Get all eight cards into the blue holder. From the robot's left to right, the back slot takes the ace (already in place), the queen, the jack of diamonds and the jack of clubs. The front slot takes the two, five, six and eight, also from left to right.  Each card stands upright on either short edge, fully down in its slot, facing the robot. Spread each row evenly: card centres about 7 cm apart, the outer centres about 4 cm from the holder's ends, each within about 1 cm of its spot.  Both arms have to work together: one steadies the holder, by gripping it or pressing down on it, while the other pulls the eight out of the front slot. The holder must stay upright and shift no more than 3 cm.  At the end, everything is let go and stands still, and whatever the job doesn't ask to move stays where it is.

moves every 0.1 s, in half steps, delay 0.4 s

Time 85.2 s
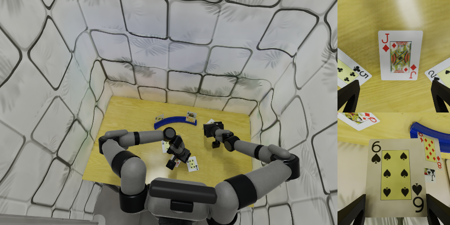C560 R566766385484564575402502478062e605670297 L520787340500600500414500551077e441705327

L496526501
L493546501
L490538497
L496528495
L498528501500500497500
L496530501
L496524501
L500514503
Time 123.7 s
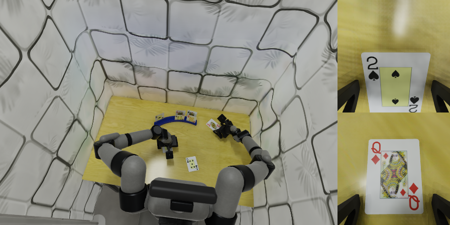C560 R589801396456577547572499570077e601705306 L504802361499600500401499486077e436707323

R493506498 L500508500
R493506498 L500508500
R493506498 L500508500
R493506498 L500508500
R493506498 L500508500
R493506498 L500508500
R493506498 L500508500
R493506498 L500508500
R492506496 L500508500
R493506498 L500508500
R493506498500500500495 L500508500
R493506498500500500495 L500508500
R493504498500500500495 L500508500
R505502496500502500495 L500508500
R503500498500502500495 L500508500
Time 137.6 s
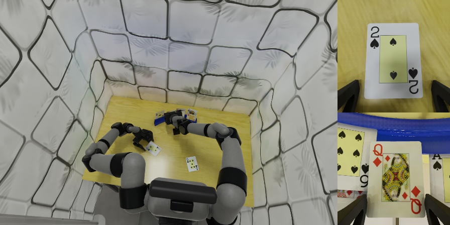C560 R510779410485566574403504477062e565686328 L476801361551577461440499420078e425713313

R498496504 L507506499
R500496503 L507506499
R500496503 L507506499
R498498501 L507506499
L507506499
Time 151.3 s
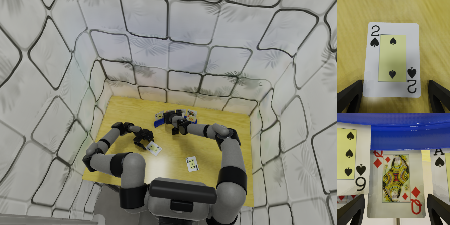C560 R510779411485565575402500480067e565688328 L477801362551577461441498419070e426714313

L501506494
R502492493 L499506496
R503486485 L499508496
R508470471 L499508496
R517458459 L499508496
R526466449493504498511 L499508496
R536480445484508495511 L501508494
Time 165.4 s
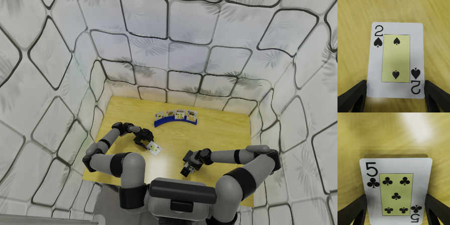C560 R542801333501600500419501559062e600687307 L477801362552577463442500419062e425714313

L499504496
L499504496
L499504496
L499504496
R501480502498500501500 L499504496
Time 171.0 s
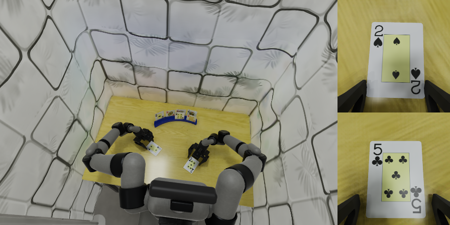C560 R545801337462577448419499558077e594704311 L477801362552577463442500419062e425714313

R500510500499502498495 L499504496
R500510500499502496495 L499504496
R498510501500504497495 L499504496
R498510501500504497495 L499504496
R498508504500506497495 L499504496
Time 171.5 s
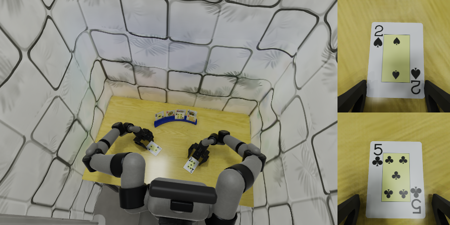C560 R546801337462576447418499557075e594704311 L477801362552577463442500419062e425714313

R495508504500506497495 L499504496
R495508504500504497495 L498504494
R494508505500504497495 L499504496
R494506505502506499495 L499504496
R495506504502506499495 L499504496
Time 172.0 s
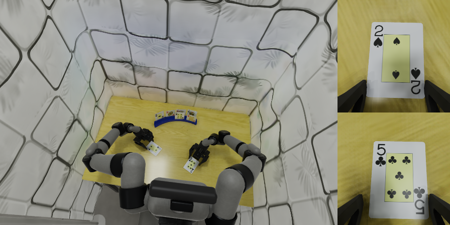C560 R546801337463576447418500557068e594704311 L477801362552577463442500419062e425714313

R496506505502506499495 L499504496
R496506505502504499495 L499504496
R494506505502504499495 L499504496
R494506505502504499495 L499504496
R494506505502504499507 L499504496
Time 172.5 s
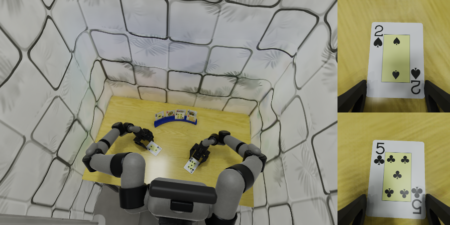C560 R546801337463576447418500557062e595704311 L477801362552577463442500419062e425714313

R494506505 L499504496
R495506506 L499504496
R495506506 L499504496
R494506505 L499504496
R494506505 L499504496
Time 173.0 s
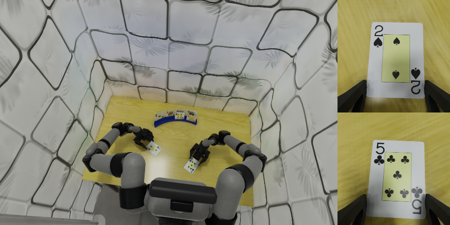C560 R546801337463576447418500557062e595703311 L477801362552577463442500419062e425714313

R495506506 L499504496
R495506506 L499504496
R494506505 L498504494
R494506505 L499504496
R494506505 L499504496
R494506505 L499504496
R495506506 L499504496
R495494504502504499504 L499504496
R496484501 L499504496
R503474500 L499504496
R511470501 L499504496
R500466520514494495500 L498504494
R483460536525484493500 L499504496
R471454550532480496500 L499504496
R472456552535480496500 L498504494
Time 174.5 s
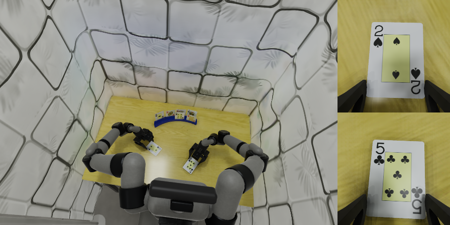C560 R545797337463577449418499557062e596699311 L477801362552577463442500419062e425714313

R474462548534480494500 L499504496
R471464545532480496500 L499504496
R471466548535482496500 L499504496
R470468546535482496500 L499504496
R471472545534482494500 L499504496
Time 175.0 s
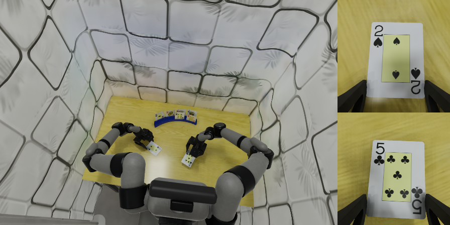C560 R539788346473589464410489542062e596691312 L477801362552577463442500419062e425714313

R470474546535484493500 L499504496
R467476546536484495500 L499504496
R469476544536484495500 L499504496
R471480545535486493500 L499504496
R469482544535486493500 L499504496
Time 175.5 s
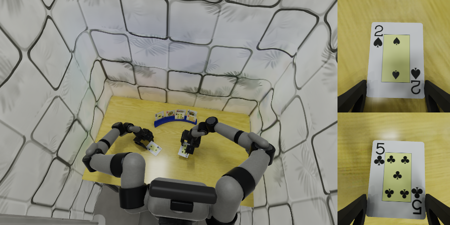C560 R532781358481598489404484523062e595685314 L477801362552577463442500419062e425714313

R467486546536486495500e492502506 L499504496
R467486543536486495500e492506506 L499504496
R468492540534486494500 L499504496
R467494539534486494500 L499504496
R465498537535486493500 L499504496
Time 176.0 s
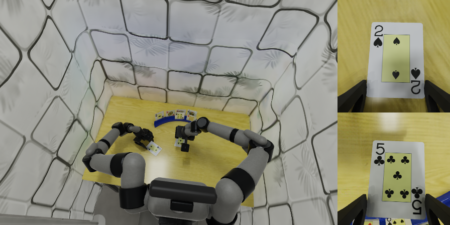C560 R525776370487597518401486503062e592682316 L477801362552577463442500419062e425714313

R465498540535488493500 L498504494
R465502537534488491500 L499504496
R468504537535488490500 L499504496
R471508538534490489500 L499504496
R474510538534492489500 L499504496
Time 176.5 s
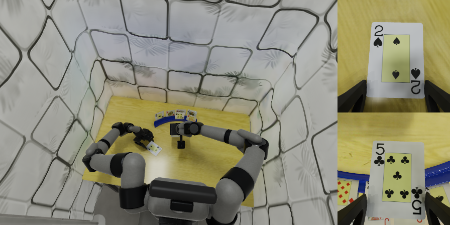C560 R517774381489588547401494488062e588685318 L477801362552577463442500419062e425714313

R471508538533492490500 L499504496
R476510531527492489500 L499504496
R482508522521494491500 L499504496
R492504519510498497500 L499504496
R500502520 L499504496
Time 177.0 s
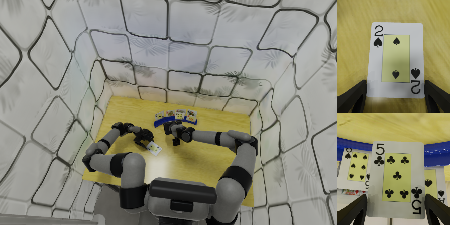C560 R509775391490570570403509478062e582690322 L477801362552577463442500419062e425714313

R506500521 L499504496
R499498516 L499504496
R496502508 L499504496
R498502507 L499504496
R500506503 L499504496
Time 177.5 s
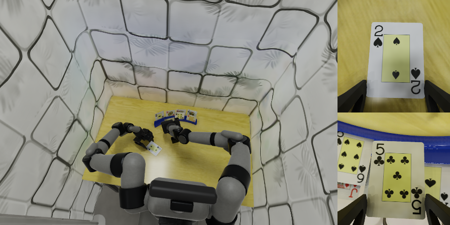C560 R508777397492564577404515477062e577693324 L477801362552577463442500419062e425714313

R499508498 L498504494
R498512497 L499504496
R497508500 L499504496
R497504500 L499504496
L498504494
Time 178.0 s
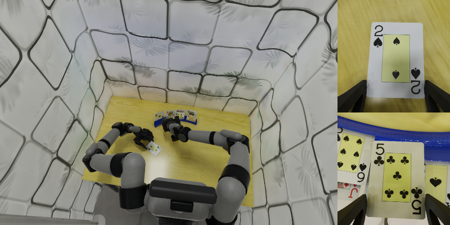C560 R508778399492564576404515477062e576694324 L477801362552577463442500419062e425714313

L499504496
L499504496
L499504496
L499504496
L499504496
L499504496
L499504496
L499504496
L499504496
L499504496
L499504496
R497500512 L499504496
R491502525501496502500 L499504496
R491504525 L499504496
R495504519 L499504496
R498506514 L499504496
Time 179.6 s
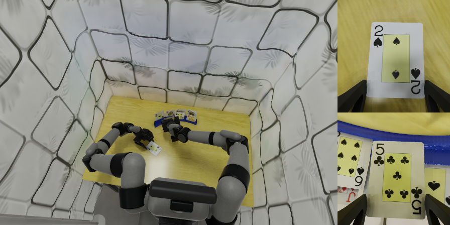C560 R507779400490564577404514476062e575695324 L477801362552577463442500419062e425714313

R498504514 L499504496
R501510507 L499504496
R500516500 L499504496
R500520497 L499504496
R502518499 L499504496
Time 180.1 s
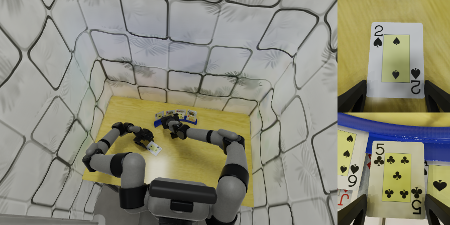C560 R507779405489563577404514475062e572696325 L477801362552577463442500419062e425714313

R501514502 L499504496
R502512503 L499504496
R504510502497500502500 L499504496
R504508499498500507500 L499504496
R509506498498502507500 L499504496
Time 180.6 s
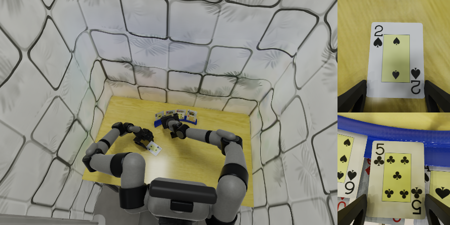C560 R507782406489563577404514475062e571698325 L477801362552577463442500419062e425714313

R515506496498502507500 L499504496
R515506496498502507500 L499504496
R512506496498502507500 L499504496
R506506495 L499504496
R505504496 L499504496
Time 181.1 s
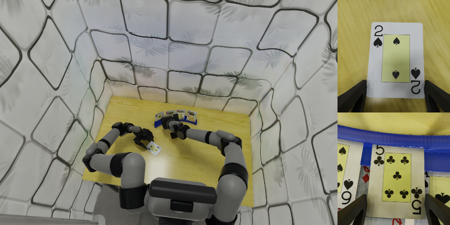C560 R507784406486564576404509475062e572700325 L477801362552577463442500419062e425714313

R505504496 L499504496
R505504496 L499504496
R506504498 L499504496
R504504499 L499504496
R504504499 L499504496
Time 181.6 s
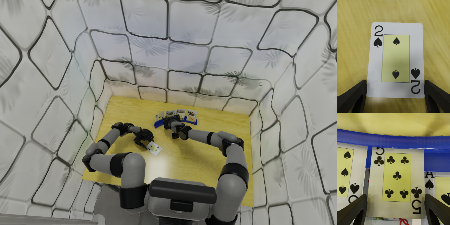C560 R508784406484563576403507475062e573700324 L477801362552577463442500419062e425714313

R503502498 L499504496
L499504496
L499504496
L499504496
L499504496
L499504496
R501500502500500497514 L498504494498500501504
R501500502500500497505 L499504496
L499504496
R496498501 L499504496
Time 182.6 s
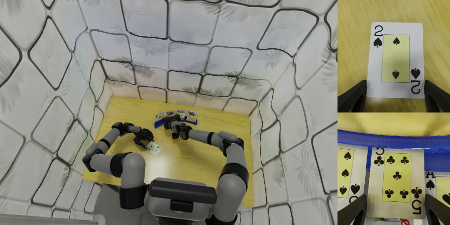C560 R509784405484563576403506475062e573700324 L477801362552577463442500419062e425714313

L499504496
L498504494
L499504496
R499492493 L499504496
R501486484 L499504496
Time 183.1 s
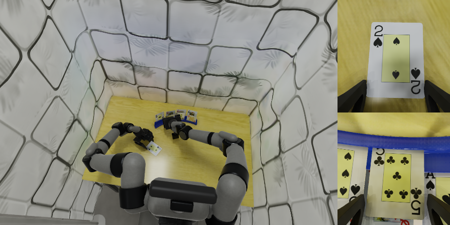C560 R509785405485564575403506475067e574699324 L477801362552577463442500419062e425714312

R510472470 L500484497
R520462464 L500464500
R546462467498512501500 L516454505496490501500
R566468474497520502500 L527454522494476505500
R569478482496520501500 L531456527497478502500
R569482482494520499500 L535456526499482508500
R570478479494522502500 L537456525498480514500
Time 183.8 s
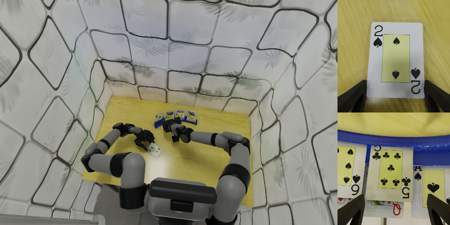C560 R511778396485565574403504477067e581694321 L480798360552576461446494416062e424711312

R571478481494524502500 L545450529501482514500
R575480480496524501500 L537452535506488518500
R573480476494524502500 L531456534512496521500
R571480478493522501500 L534458531513500520500
R575478480494524499500 L533460530515504519500
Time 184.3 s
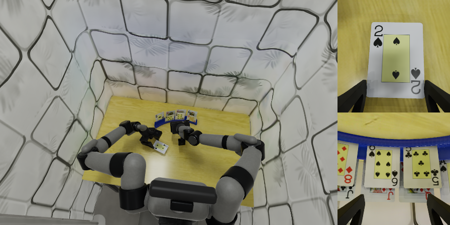C560 R527773390497570571400502494067e591687315 L490791363549580467463485408062e423705314

R576476477494524502500 L525466529517508519500
R570480476494522502500 L521470527516508518500
R574480478494524502500 L518472527516510518500
R573478476493524501500 L516474523519512518500
R573478476494524499500 L515474519518512517500
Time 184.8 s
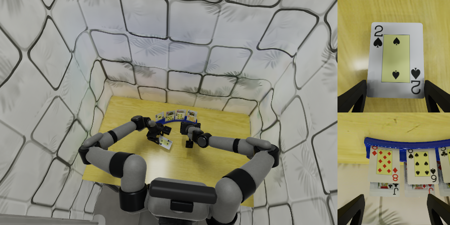C560 R542769383507575566401500512067e599680308 L495786368532591475464487408062e426700318

R544484489497514500500 L514472522519514518500
R518494497500506500500 L511474527523518523500
R506498501 L512472526526520523500
L512472526527520522500
L510474525527518522500
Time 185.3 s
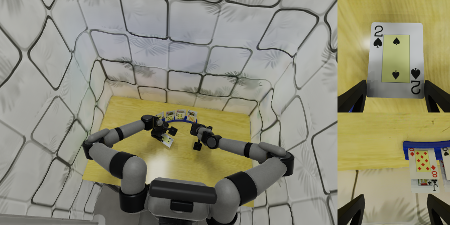C560 R556765378516578560404500527067e604675301 L497784371515598486458493409062e429697322

L507476525527518522500
L507478522529520521500
L506478524527520519500
L506478524527520519500
L504478525530518520500
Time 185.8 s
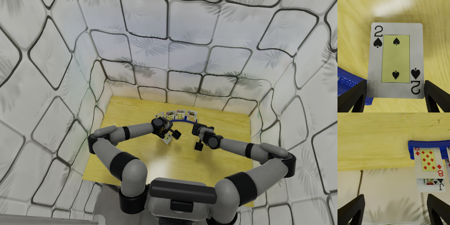C560 R556765378516579560404499527067e605674300 L498781376491599511442504419062e435693326

L504480525530518520500
L501482524527518519500
L498482527530518520500
L498482524530518520500
L500484523529518518500
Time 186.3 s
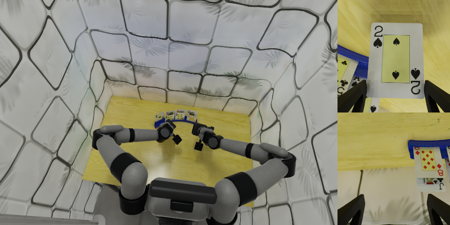C560 R556765378516578560404499527067e605674300 L498780379479591535429510431062e439691328

L498482524529518518500
L497482525532518518500
L496484524530516520500
L497486525519508511500
L498486530507502502500
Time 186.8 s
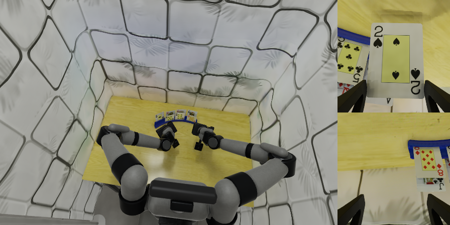C560 R556765378516578560404499527067e605674300 L497778384474573564415513449061e445690330

L496486531
L494490525
L489496519
L491494517
L491496515
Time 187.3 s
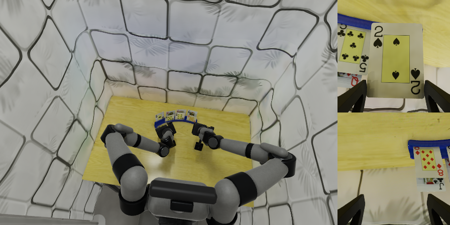C560 R556765378516578560404499527067e605674300 L497777388474563573411513457061e448690331

L493502508
L492506506
L496502505
L498496507
L499494508
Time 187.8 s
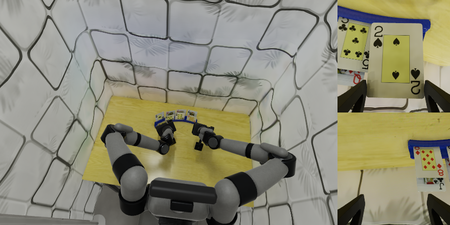C560 R556765378516578560404499527067e605674300 L496778390473563573411513456061e448690331

L499494508
L501492507
L499494506
L500496503
hold
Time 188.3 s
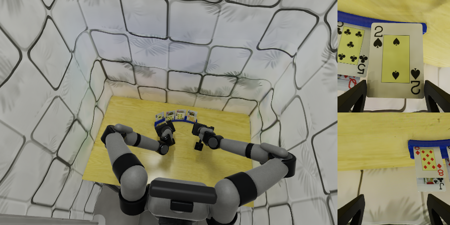C560 R556765378516578560404499527067e605674300 L495779390473563573411513456061e448691331

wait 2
L492496509498498501500
L487494515
L480490520501496502500
L475494520501494502500
L480498520
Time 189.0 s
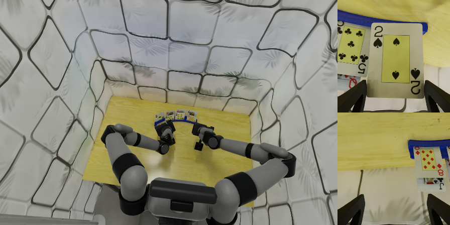C560 R556765378516578560404499527067e605674300 L496779391473564572411512455061e447691331

L486500521
L488504517
L488506514
L493512508
L496518501
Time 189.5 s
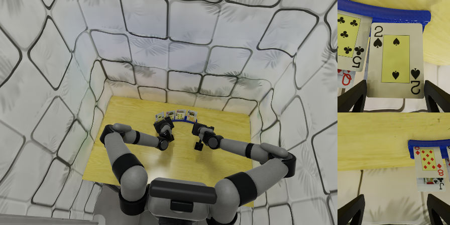C560 R556765378516578560404499527067e605674300 L493777396471563572412512454061e447690331

L499524496
L505522496
L506514501
L504508505
L506510501497500502500
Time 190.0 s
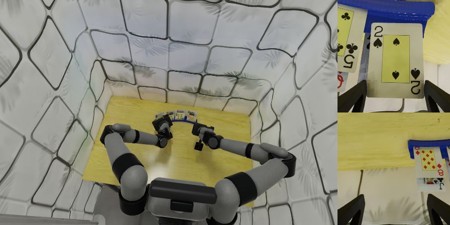C560 R556765378516578560404499527067e605674300 L490779398470563571413512453061e447691331

L508512497495500506500
L511514494493500508500
L511514491493502508500
L511514491495502506500
L510514490495500506500
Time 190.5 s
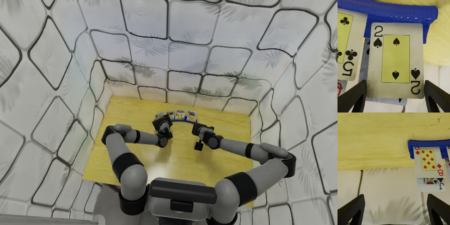C560 R556765378516578560404499527067e605674300 L491780400469563571413511453061e448693331

L510514490495502504500
L509514488
L505514486
L503514488
L503514488
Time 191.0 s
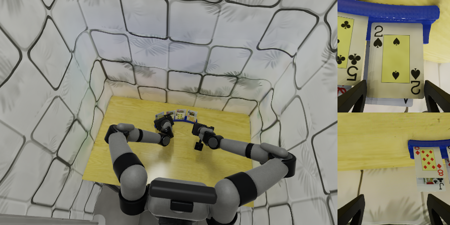C560 R556765378516578560404499527067e605674300 L492780401465562570413506452061e451693332

L503512488
L503512490
L503512490
L503512490
L501512489
L503510490
L503512490
L503512490
L501510489
L503510490
L503510490
L499500493
L495490496499500498500
L494482492501500494500
L488474494505498494500
L488474494508498494500
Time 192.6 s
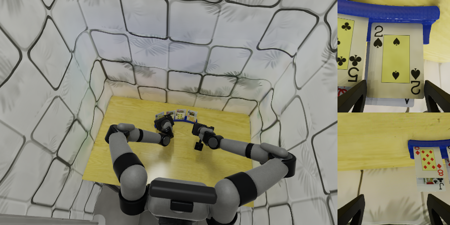C560 R556765378516578560404499527067e605674300 L493780400466563570412505453061e450693332

L492476496508498494500
L494478499508498494500
L494480502508498497500
L491482512506498498500
L489486519506498498500
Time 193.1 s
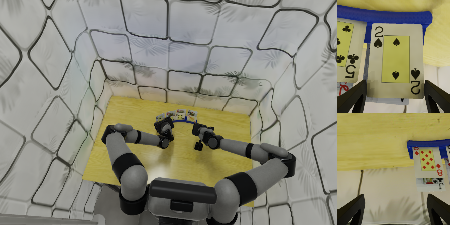C560 R556765378516578560404499527067e605674300 L493780395469565569412508453062e448692331

L487486520506498498500
L490488520504498499500
L491492517
L492490516
L496490511
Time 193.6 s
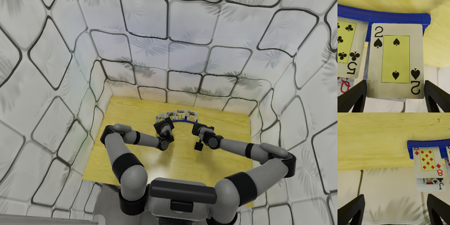C560 R556765378516578560404499527067e605674300 L493779395471565571412511454062e447691331

L497488512
L497488512
L497488512
L497488512
L496490508
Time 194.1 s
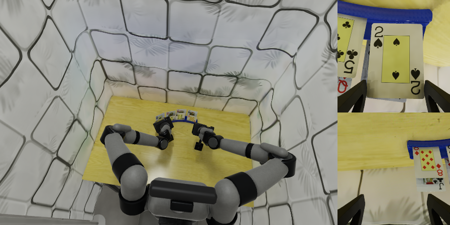C560 R556765378516578560404499527067e605674300 L492779396471564571412511454061e447691331

L495494506
L495496504
L497498502
hold
hold
L498504501502496499500
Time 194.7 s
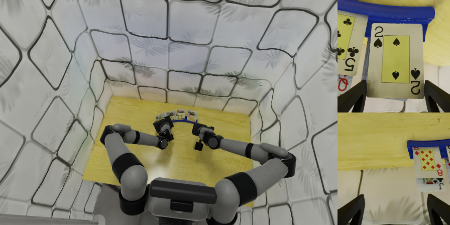C560 R556765378516578560404499527067e605674300 L492779396471564571412511453061e447691331

L498508501500494497500
L502510499
L508514494
L506512495
L508512497
L507508499
L506510498
